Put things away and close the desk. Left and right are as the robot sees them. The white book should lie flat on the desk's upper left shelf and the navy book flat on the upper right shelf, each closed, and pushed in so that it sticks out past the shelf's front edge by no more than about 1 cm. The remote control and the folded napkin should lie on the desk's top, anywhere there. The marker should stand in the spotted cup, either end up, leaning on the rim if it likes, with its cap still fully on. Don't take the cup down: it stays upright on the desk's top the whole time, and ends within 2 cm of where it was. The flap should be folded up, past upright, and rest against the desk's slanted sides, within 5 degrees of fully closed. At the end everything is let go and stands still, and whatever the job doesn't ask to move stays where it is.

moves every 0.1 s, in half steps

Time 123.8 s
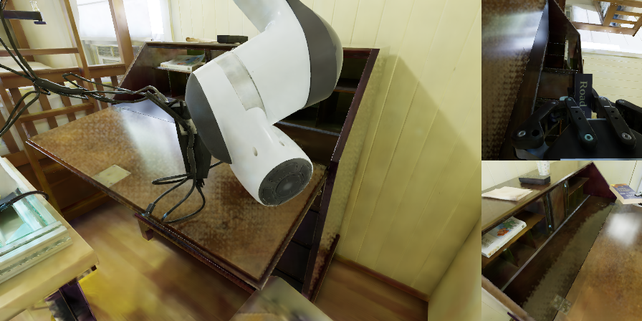C528 R485538391469501595490401498028e431459361

R562478561498520509490
R562480564498520509490
R567480567497522510490
R576478575499524512490
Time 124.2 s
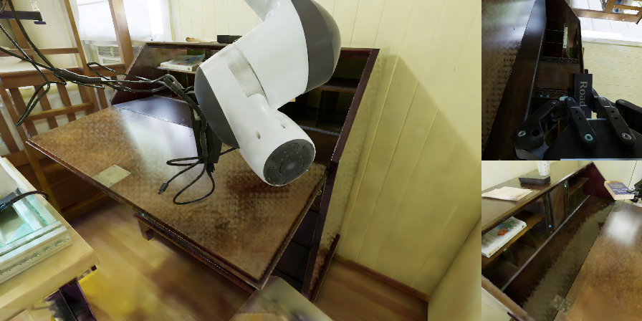C528 R492535399475500597492400498028e429457363

R560482560500520510490
R559482564500520510490
R564486568500522510490
R572486577500526510490
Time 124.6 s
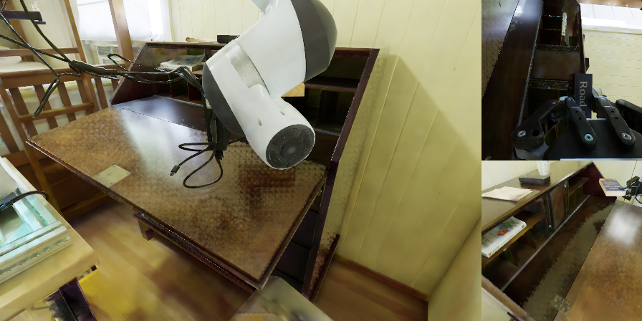C528 R498533407480500598493400498028e428455366

R558488563500520510490
R558488565500520510490
R561490568499522512490
R571490578499526512490
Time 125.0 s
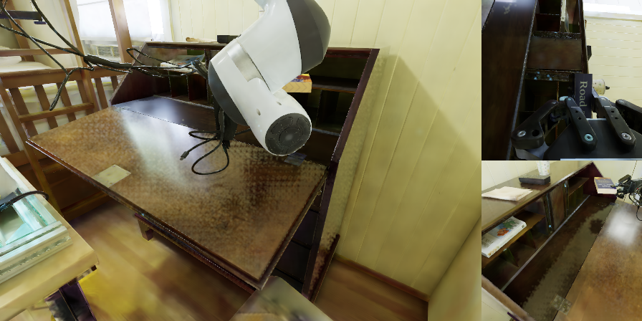C528 R506532417488499599494400498028e427455369

R556492561500520510490
R558492565500518510490
R562492566501520511490
R575492576501522511490
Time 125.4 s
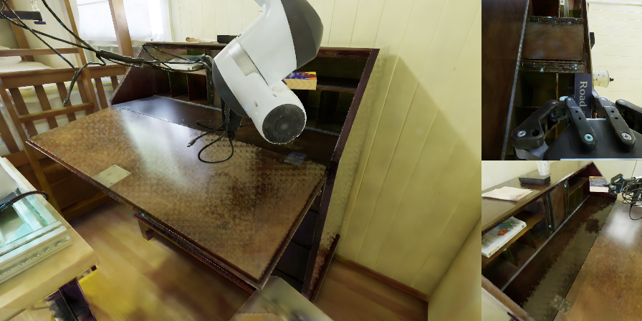C528 R512531427495499600496400498028e426454372

R562494561500518510490
R562498566500514510490
R568500568501512508490
R577502577501512508490
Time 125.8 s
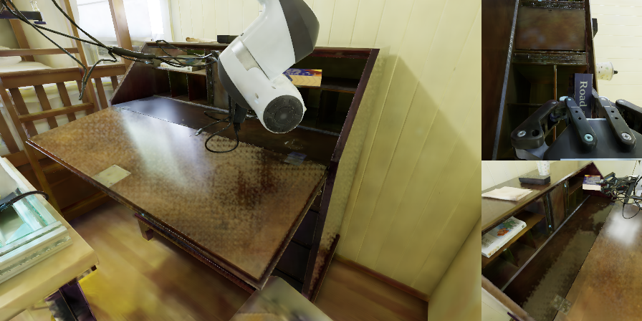C528 R518529436500498600497400498028e426455374

R566508562501510508490
R568518566499508507490
R570524567499506507490
R573526569501506508490
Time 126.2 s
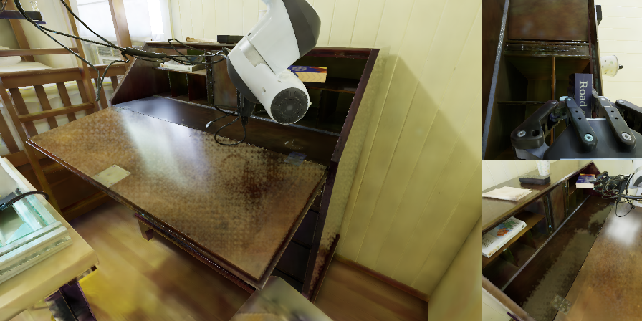C528 R524528444502498600497400498028e426458377

R568524566501506508490
R561528558501504508490
R556530549499504507490
R552530543501504508490
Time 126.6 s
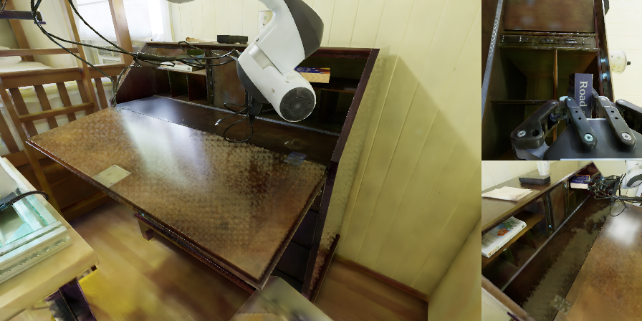C528 R528530451502499600497400499028e428462379

R547528537502506507490
R544526534502506507490
R539524531502506507490
R538522530501506508490
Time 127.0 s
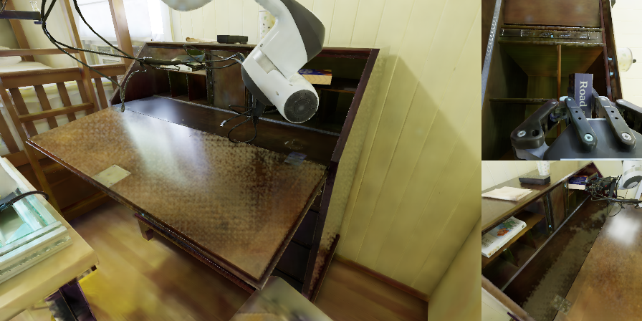C528 R531532455502499600497400499028e430467380

R538522530501506508490
R536522528501504508490
R534520524502504507490
R531518519502506507490
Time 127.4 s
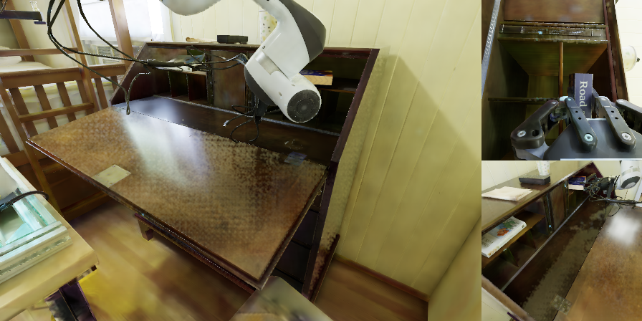C528 R532533456502499600497400499028e430469380

R529516515502506507490
R526514512503506510490
R526514512504506508490
R524514511504506508490
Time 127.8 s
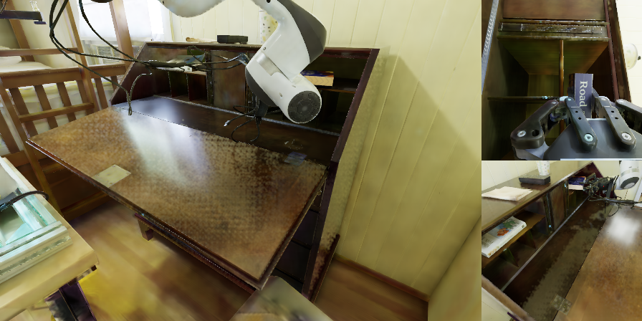C528 R534533457503499600498400499028e431470380

R520514510502504507490
R514512508
R508506503
R503506500
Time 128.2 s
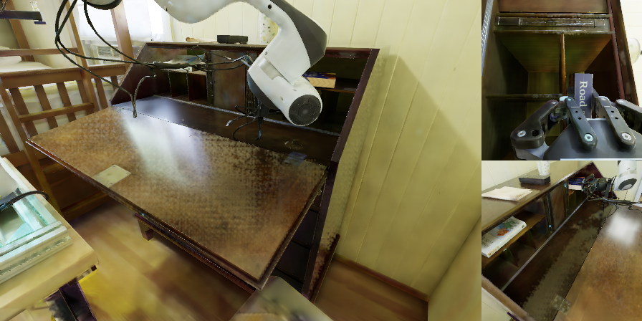C528 R536534459504498600499400498028e432473381

R500506497
R498506496
R498506496
R498506496
R498506496
R498506496
R498506496
R498506496
R498506496
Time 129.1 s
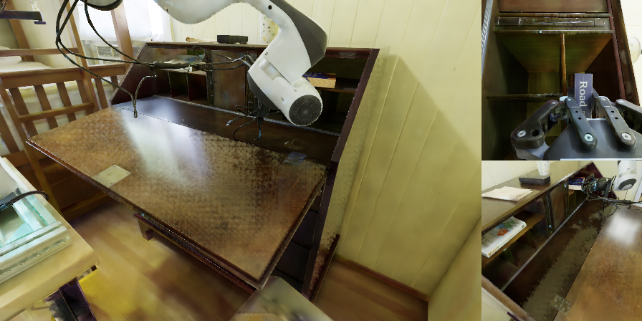C528 R536534459504498600500400498028e432473381

R497504498
R498504499
hold
hold
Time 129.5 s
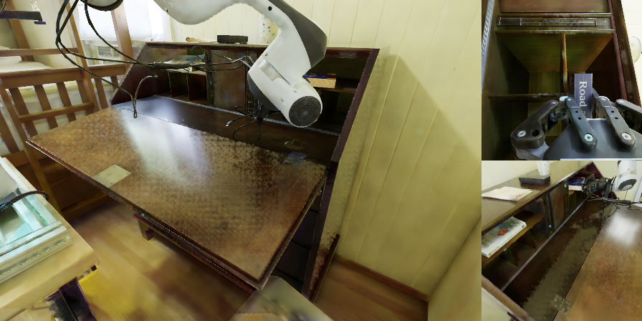C528 R536535458504498600501400498028e432473381

R498500499498500499531
R498500499498500499531
R498498499498500499531
R496494502500498497521
